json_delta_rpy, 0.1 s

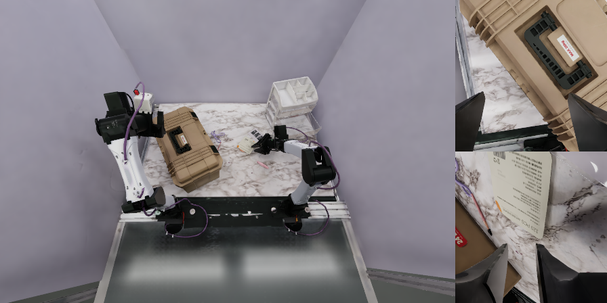R 361 -144 57, 45 55 -71, -42 -57 -71, 28. L 269 339 371, 70 -12 -71, -17 -99 0, 86. Camera -173 42 953, 49 -2 -87, -2 -100 1

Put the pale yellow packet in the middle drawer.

{"right": {"rotation": {"roll": -0.1, "pitch": -0.1, "yaw": 0.0}}, "left": {"grip": 1.00}}
